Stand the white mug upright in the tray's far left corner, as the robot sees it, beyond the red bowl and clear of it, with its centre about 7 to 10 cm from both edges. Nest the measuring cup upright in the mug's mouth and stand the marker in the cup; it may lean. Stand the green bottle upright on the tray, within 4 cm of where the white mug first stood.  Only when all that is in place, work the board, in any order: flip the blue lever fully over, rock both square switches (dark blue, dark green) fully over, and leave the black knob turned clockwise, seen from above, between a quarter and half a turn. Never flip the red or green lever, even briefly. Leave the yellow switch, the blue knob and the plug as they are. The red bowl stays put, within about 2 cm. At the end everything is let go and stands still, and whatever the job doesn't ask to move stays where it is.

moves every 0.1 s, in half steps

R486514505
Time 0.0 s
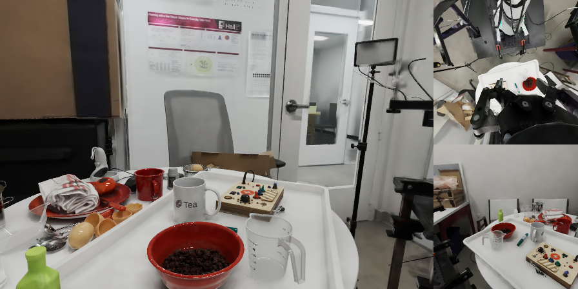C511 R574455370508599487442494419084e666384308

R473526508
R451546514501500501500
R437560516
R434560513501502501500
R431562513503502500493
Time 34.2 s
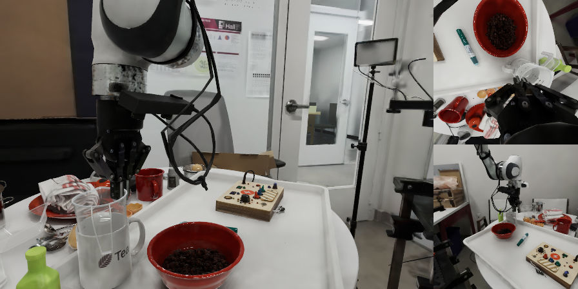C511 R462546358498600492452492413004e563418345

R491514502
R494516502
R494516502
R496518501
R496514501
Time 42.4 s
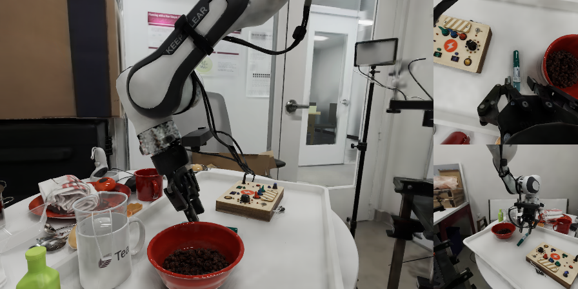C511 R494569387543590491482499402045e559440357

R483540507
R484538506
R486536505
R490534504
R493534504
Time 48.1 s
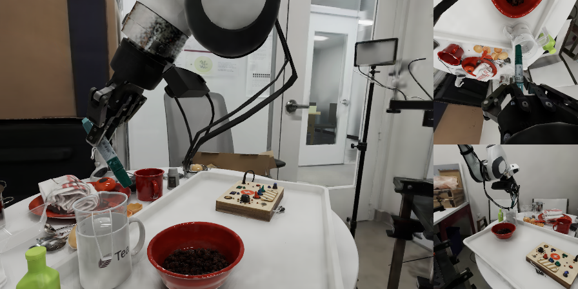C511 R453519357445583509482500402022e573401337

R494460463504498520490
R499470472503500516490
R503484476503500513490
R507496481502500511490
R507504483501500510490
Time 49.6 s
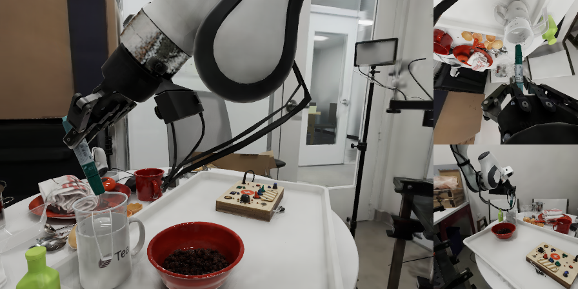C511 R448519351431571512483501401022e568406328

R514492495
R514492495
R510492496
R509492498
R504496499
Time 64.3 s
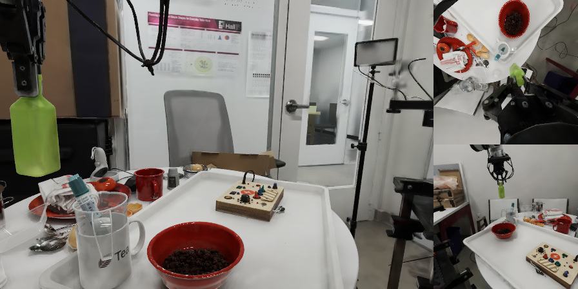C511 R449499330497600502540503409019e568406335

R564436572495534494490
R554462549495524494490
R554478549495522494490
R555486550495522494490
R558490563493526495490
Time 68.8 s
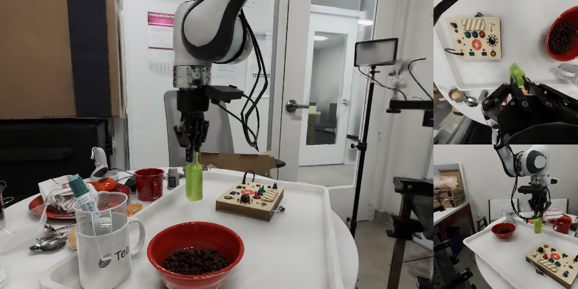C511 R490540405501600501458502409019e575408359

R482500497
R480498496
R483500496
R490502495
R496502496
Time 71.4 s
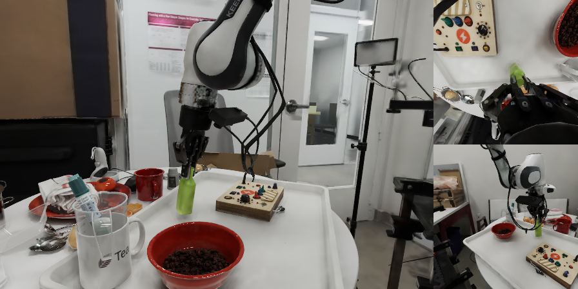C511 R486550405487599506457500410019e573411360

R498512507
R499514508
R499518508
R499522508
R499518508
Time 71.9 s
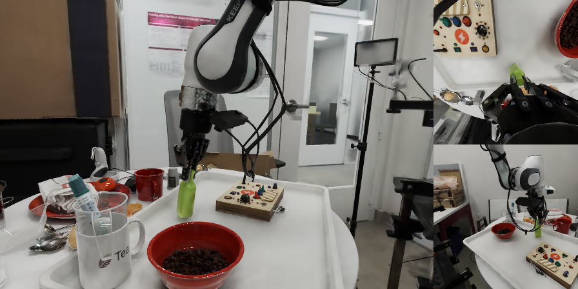C511 R487552404487599506457499410019e573412360

R498514510
R497508508503500503533
R495504510503500503533
R495504510504500504532
R495504510504500504524
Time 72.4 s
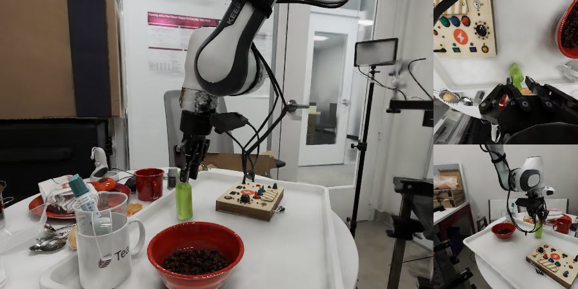C511 R486552405486599506457499410041e573413361

R498504510503500503515
R501506507501500501506
R501504504
hold
hold
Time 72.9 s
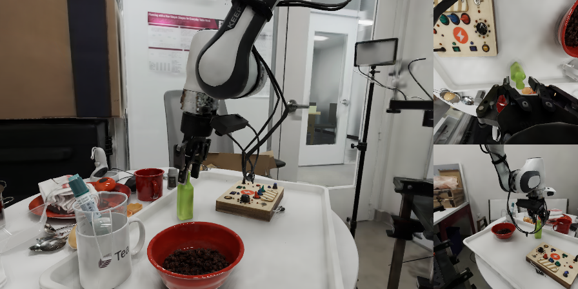C511 R486553406485599507457500410052e572413361

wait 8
R500482500
R500464500
R504434502500500497492
R513408502498500494492
R541418520495500488480
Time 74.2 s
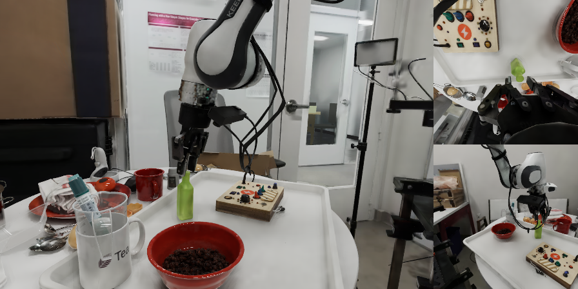C511 R485547407485599507457500410043e574411360

R566438535492500485486
R566464530492500488488
R573500531492500488487
R575524527491498490490
R571534523492498491491
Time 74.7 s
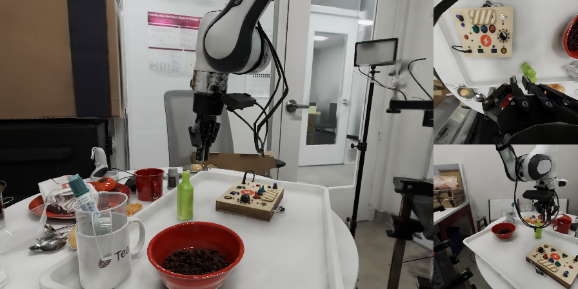C511 R496543417491599506458502409019e579407363

R571540528492498491490
R568544531492500491490
R563544532492500491491
R556548528492500491492
R547546523493500493492
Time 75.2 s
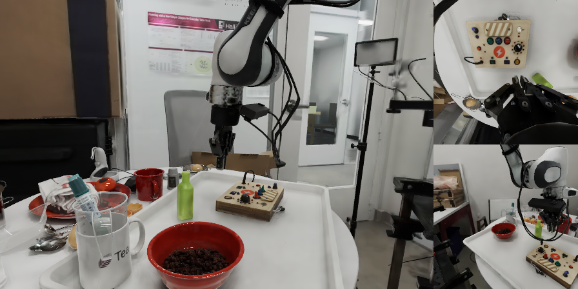C511 R508551425496600503458501409006e581409368

R534540518493500493493
R525534516495498494500
R516526512496498496500
R511524509
R507524505
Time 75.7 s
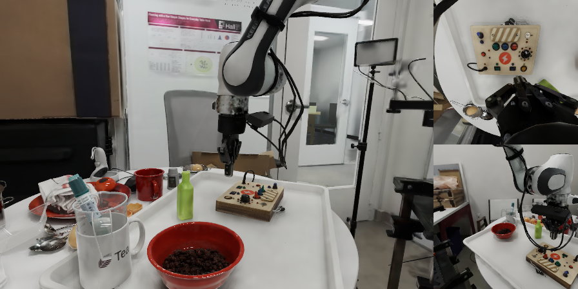C511 R513556427498600501459500409001e581413372

R503522503496500496499
R503524503
R503524503
R504524504
R504518504
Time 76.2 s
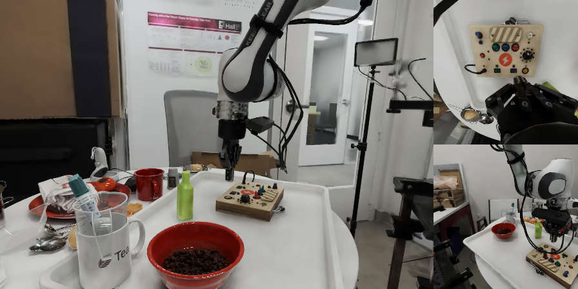C511 R513560428499600501459500409001e580415373

R501510504
R501506504
hold
hold
hold
hold
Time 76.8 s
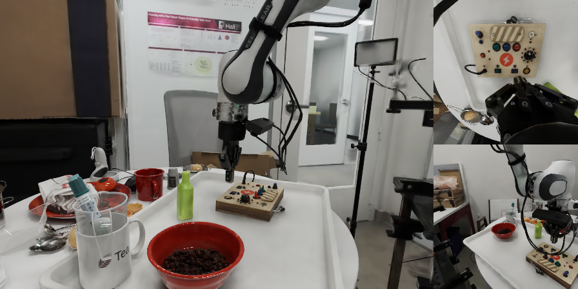C511 R513561428499600500459500409001e580416373

hold
hold
hold
hold
hold
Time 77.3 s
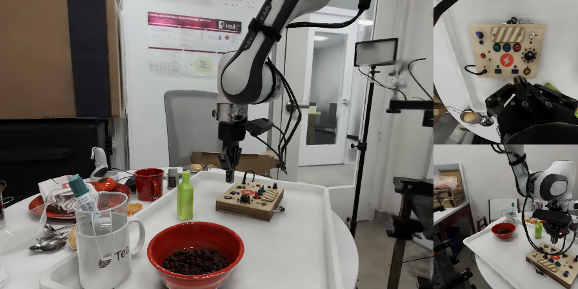C511 R514561428500600500459500409001e580417374

hold
R506510495
R513522494
R513532494
R510536494
R504530496
R497520500
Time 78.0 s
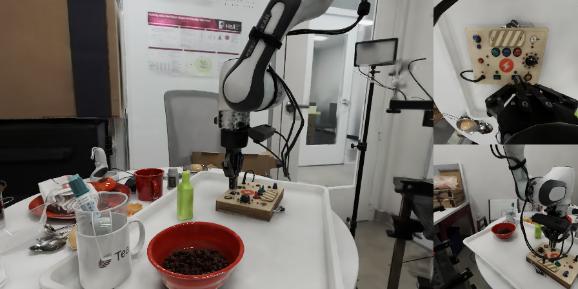C511 R516566427502600499459499409001e579419374

R496510504
R494502505
R494500505
R493504504
R493508504
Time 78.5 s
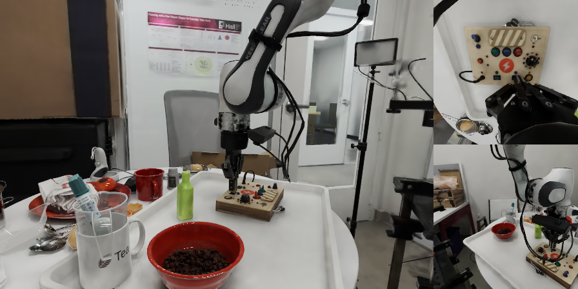C511 R516567427502600499459500409001e579419375

R494512502
R494514502
R496516504
R494516505
R496518504
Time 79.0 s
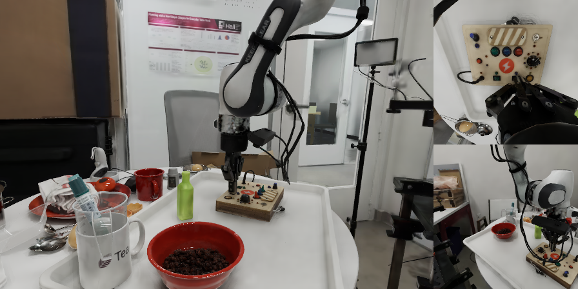C511 R516568427501600499459500409001e578420375

R496520504
R494518502
R496518501
R496518501
R496518501
R496518501
R496518501
R496518501
R496518501
R496518501
R496518501
R496518501
R496518501
R496518501
R496518501
R496518501
R496496501
R496474501
R502452511
R507430520
R523434541
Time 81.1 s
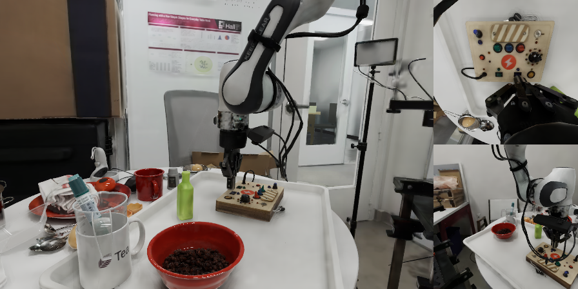C511 R515565430500600501459500409001e579420375

R536446553
R537462542
R533490535
R526508523
R515512514
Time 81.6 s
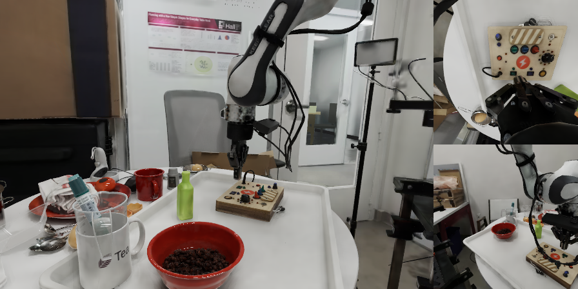C511 R520562439499600501459501409001e582418378

R507522505
R500524500
R499524499
R497514500
R496506501
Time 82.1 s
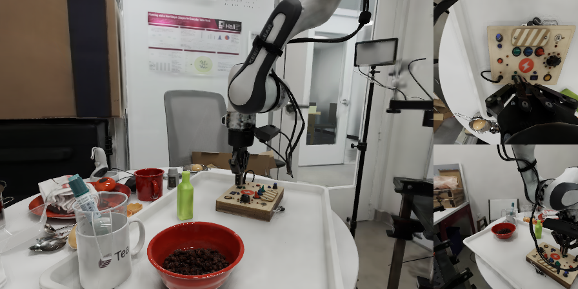C511 R521567439501600500459500409001e582422379

R496498501
R496494501
R497492500
R497492500
R499498499
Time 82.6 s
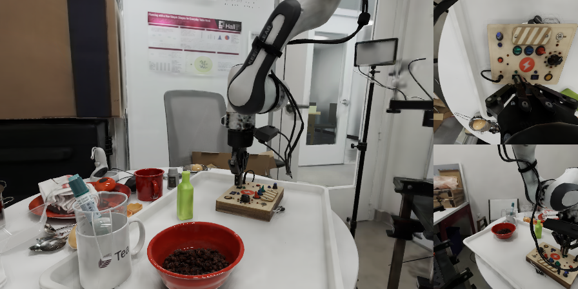C511 R521567440500600500459500409001e581422380

R499502499
R499506499
R499510499
R497514500
R497516500
R496516501
R497520500
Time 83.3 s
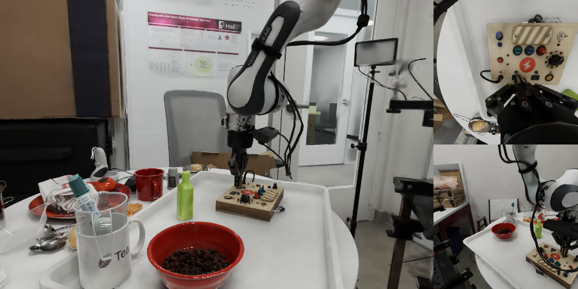C511 R521568440500600500459500409001e581423380

R497518500
R497516500
R497516500
R499516499
R499516499
R499516499
R499516499
R499516499
R499516499
R499516499
R499516499
R499516499
R499516499
R499516499
R499516499
R499494499
R499472499
R502444496
R505414493
R528400475
R555398454
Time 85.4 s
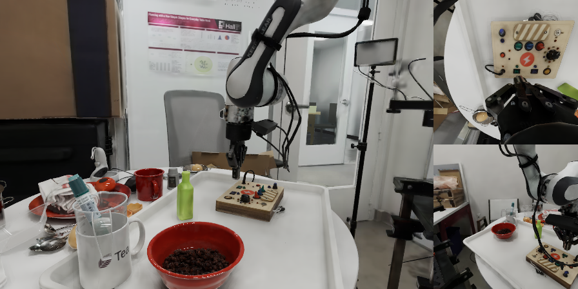C511 R519561442499600502459501409001e583419378

R584422431
R599446418
R588464425
R587478426
R587486426
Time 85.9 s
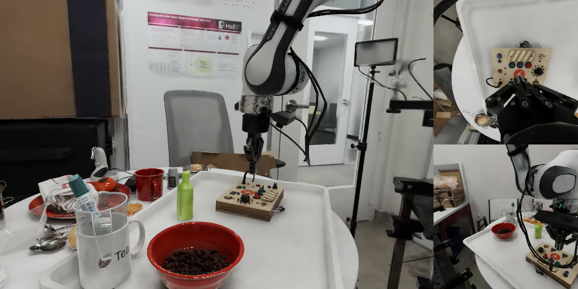C511 R532556432500600500459500409001e588408374

R572486439
R555498454
R539510466
R525506477
R518500484
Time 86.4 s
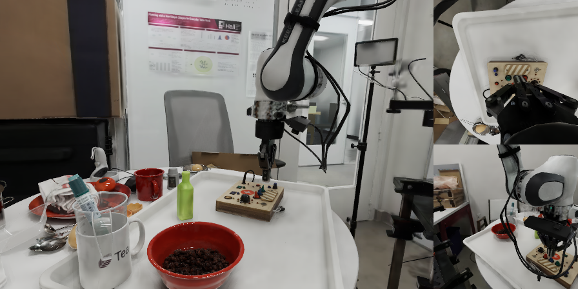C511 R539559426500600499459499409001e590406373

R512494489
R509492492
R507502493
R507512493
R504522496
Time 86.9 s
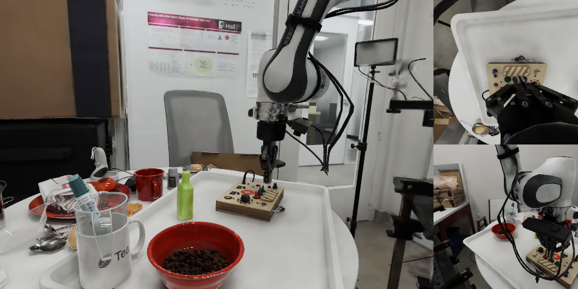C511 R540560425500600499459499409001e590406374

R503532500
R501536501
R498538504
R495528507
R495518510
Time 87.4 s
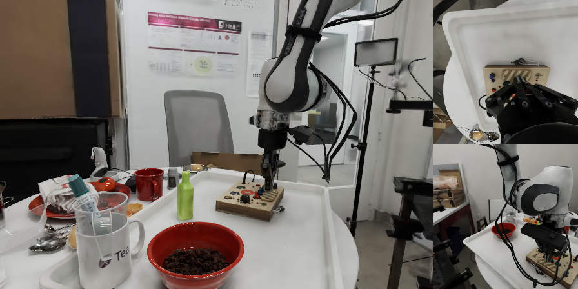C511 R541566424500600499459499409001e588409375

R494510511
R494504511
R495502510
R491502511
R488504511
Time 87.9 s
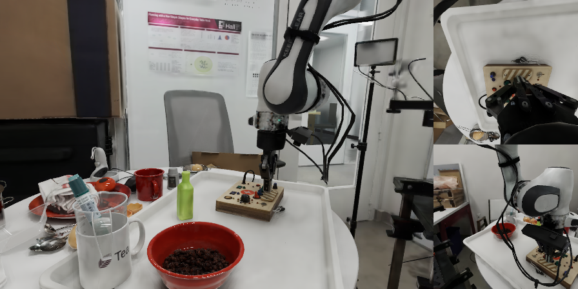C511 R540566425499600500459499409001e588410376

R487504509
R485504508
R484504506
R483502505
R486502502
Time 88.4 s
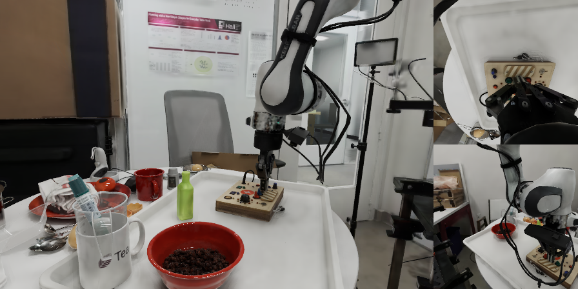C511 R538566427498600501459500409001e587411376

R489502499
R493502495
R495502497
R495502497
R495502497
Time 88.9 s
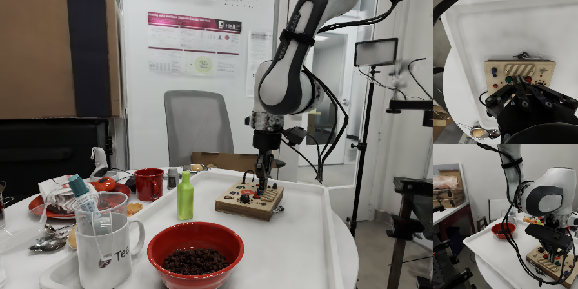C511 R537566427499600500459500409001e587411376

R495502497
R496502496
R497502497
hold
hold
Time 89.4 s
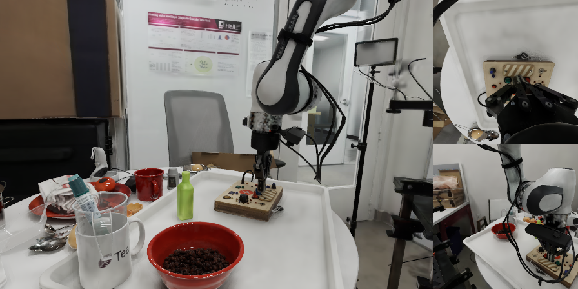C511 R536567426500600499460499409001e587412376

hold
hold
hold
hold
hold
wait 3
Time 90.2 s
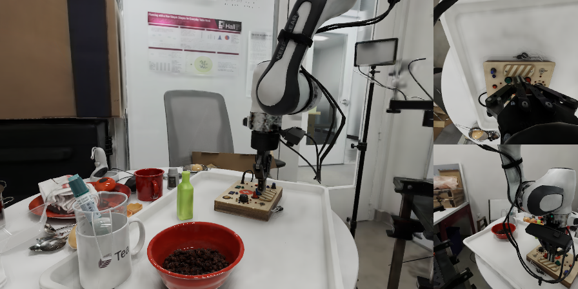C511 R537567427500600500459500409001e587412376

hold
R513494494
R525488489
R528462486
R528434483500498500499
R513418478500482500514
R500412473500468500500
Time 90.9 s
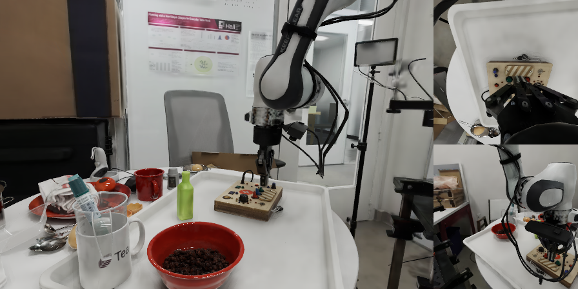C511 R538562427501600501462501408008e588408375

R487430464499456501511
R474450456497450500500
R468472451496446501509
R465484454496444501510
R460490458496444501519
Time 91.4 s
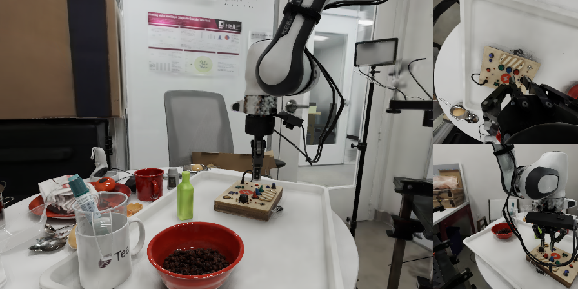C511 R532556422500600501488501401025e590404372

R457492463497444500510
R455506470497448500518
R456522475497452500509
R468524482497464500508
R479536489496476501500
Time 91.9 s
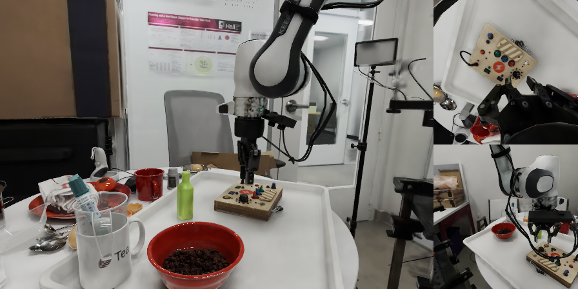C511 R524557416501600501517501402044e588406372

R488538495496486501500
R490532498497490503500
R490522501497492503500
R489510502500494503500
R490502504500496503500
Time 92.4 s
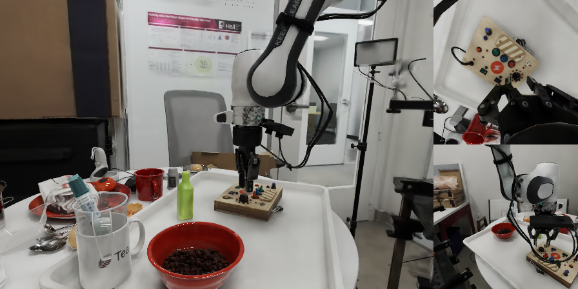C511 R523562415502600500522500402044e586410374

R491500502500496503500
R493506501
R494514500
R494514500
R494516500
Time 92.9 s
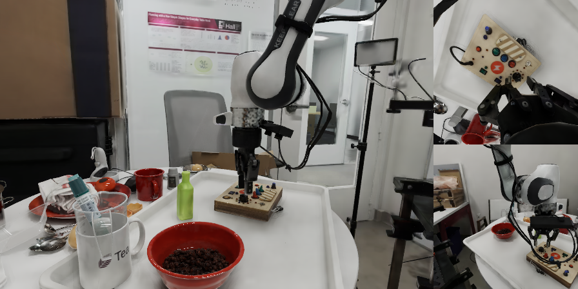C511 R523563415502600500522499402044e585411374

R493518501
R493516501
R493518501
R494518502
R494516502
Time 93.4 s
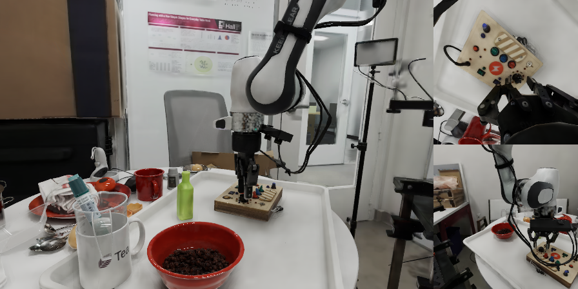C511 R523566415502600499522499403044e584413375

R496512504
R494506505
R494502505501496504460
R494500502501496504460
R497500503501498504460
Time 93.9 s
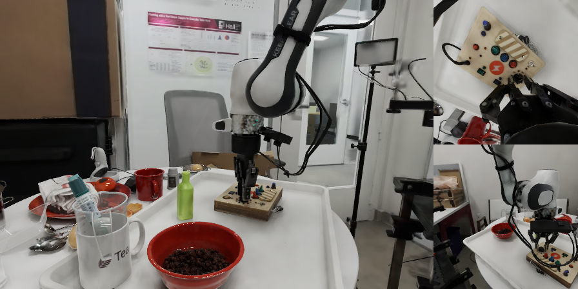C511 R523567415501600500523499403032e584414376

R500502500500498503468
R501502499500500500477
R501502499500500500477
R501502499500500500477
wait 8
R501502499500522500490
R501502499500542500490
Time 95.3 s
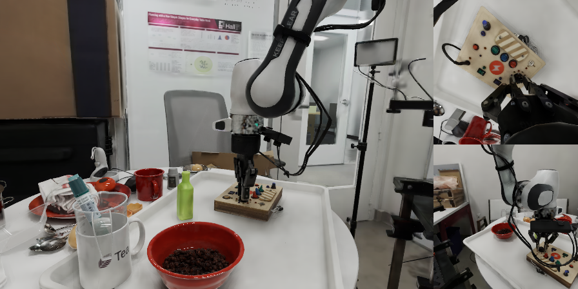C511 R522567415501600500520500402023e583414375

R501502499500564500490
R501502499500574500490
R501502499500584500490
R503502497501590501490
R503502497501598501490
